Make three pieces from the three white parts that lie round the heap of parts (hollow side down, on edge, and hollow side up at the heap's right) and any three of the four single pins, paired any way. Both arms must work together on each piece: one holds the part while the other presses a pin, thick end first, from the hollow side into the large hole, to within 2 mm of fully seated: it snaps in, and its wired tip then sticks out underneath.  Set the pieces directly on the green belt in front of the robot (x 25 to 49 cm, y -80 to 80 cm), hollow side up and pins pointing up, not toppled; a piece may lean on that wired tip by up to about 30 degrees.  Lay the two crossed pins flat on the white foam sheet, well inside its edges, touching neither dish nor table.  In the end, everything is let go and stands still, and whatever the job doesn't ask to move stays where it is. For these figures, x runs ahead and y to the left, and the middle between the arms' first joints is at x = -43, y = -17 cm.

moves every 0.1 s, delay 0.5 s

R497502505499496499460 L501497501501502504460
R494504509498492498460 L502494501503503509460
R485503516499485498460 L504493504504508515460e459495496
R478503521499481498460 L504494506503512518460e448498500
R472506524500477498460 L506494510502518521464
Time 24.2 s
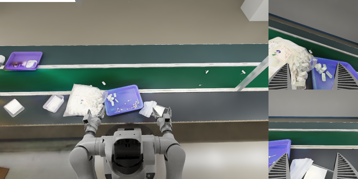C558 R561786389497537593600500503119e547745227 L432785386500534594594469512119e449744222

R468506525502474498474 L505494514502521522486
R466506523505474497491 L505498516500523521500
R465504522507474496500 L504500518499524521500
R465505519508474495500 L504501519500525519500
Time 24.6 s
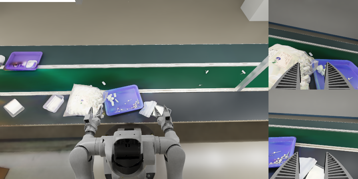C558 R556789394481540590598497522044e556754233 L432782387502531595599487502044e439744222

R465505518509474494500 L503502519500526518500
R466505517511475492500 L501503520500526519500
R467505516512476491500 L501503520501526519500
R467505514512477489500 L500504520502526518500
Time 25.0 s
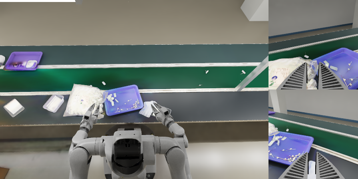C558 R541793401452537579583492555018e573767249 L433781392521536591594517471029e417747230

R468505514512478488500 L498504519502526518500
R468504512513478487500 L496504520503526519500
R469504512513478486500 L496504520504526519500
R470504511513478484500 L496505519504526519500
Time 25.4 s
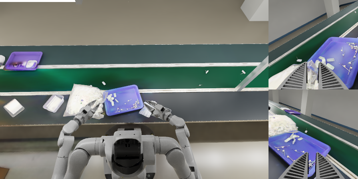C558 R526796405429533562558477578018e586773266 L433784399542545579571538440029e395746246

R472503512513479483500 L495503520505526520500
R473503511512480482500 L494502520506525520500
R474503510512481482500 L493501520506525520500
R475502510511481481500 L493500520506524521500e495453557
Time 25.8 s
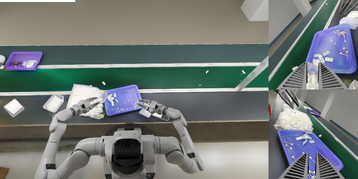C558 R511800407418538543525457587018e593775286 L433787405556556561534552422029e379739267

R475503509510481480500e503484561 L491496521507524522500
R476501511510481479500e500480563 L490492522508522522500
R481501514510482478500 L487484527510520521500e504497536
R479499513509483478500 L492482527511520520500e504518532
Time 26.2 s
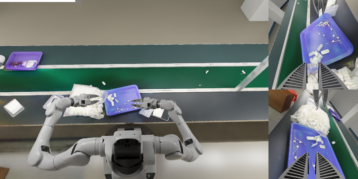C558 R498805408418552525488442581018e595773307 L433792410559569543490558420029e372726289

R476499510507483479500e474478562 L502481526510519518500
R476499508506483479500e478464566 L503486521508518518500
R481497514507484478500 L503490518507517519500
R482497515506485477500 L502491515506516520500e507475531
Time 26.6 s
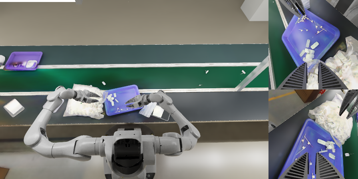C558 R488811406432573510449443565018e592768329 L429797413547584528449551431029e372715309

R481497514505485477500e459430566 L499487515506516521500e506463529
R482494516505487479500 L496478520508513519500
R481493517505488482500 L498477520507511518500
R484500507503490485500e448458524 L499484514505508515500
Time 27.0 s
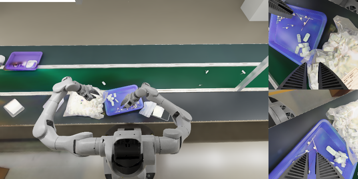C558 R480817403453588501422458547018e583759349 L428796418531592525424540449029e373719320

R487501505503492488500e454468514 L500477517507506513500
R490501505502495492500 L500483512505504510500
R492504502501497496500 L501484511504503508500
R497504500e490491502 L500489508503502504500
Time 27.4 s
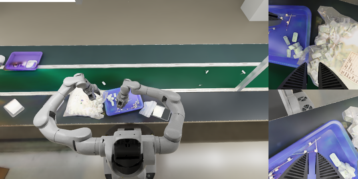C558 R474822404487599498404488526018e565737370 L428799419507597522406513470029e376708332

Re496491502 L501489508503501501500
R498496504 L500496503
R499498502
R499498501
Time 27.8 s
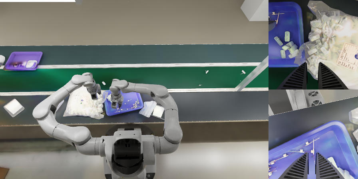C558 R470824405499600500402499518018e551728375 L428796422494597525403500476029e379698338

hold
hold
hold
hold
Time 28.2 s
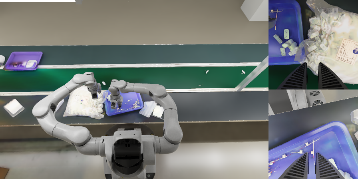C558 R471824405500600500402500518018e550726375 L428794424493596527403499477029e380696339

R500502499
R500504499
R501506498
R501506498e498485504
R501507498e497481504
R499499506
R500502504
R501504502
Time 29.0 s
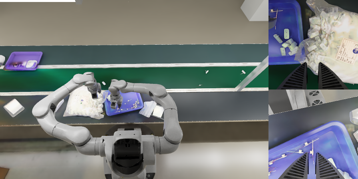C558 R470825405499600500402499518018e549725375 L428793424493596528403499477029e380696339

R501505501e495486502
R501505500e494482503
R498497505
R499499503
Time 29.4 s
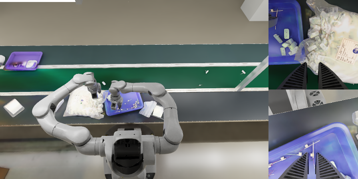C558 R470827404499600500402499517018e549721376 L428793424493596528403499477029e380696339

hold
R501502500e495490501
R501503500e494488501
R498499503
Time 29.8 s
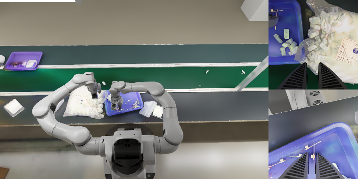C558 R471828404499600500402500518018e548718377 L428793424493596528403499477029e380696339

hold
R501501500
R501502500
R501502500e495493500
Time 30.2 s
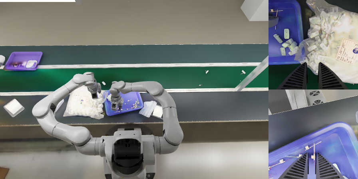C558 R471830404500600499402500518018e547716377 L428793424493596528403499477029e380696339

R501503500e495491500
R500500500
hold
hold
hold
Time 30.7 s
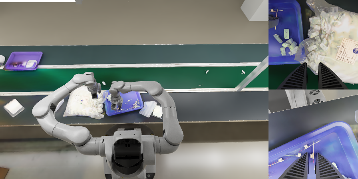C558 R471830404499600499402500518018e546714377 L428793424493596528403499477029e380696339

hold
hold
R500501500
hold
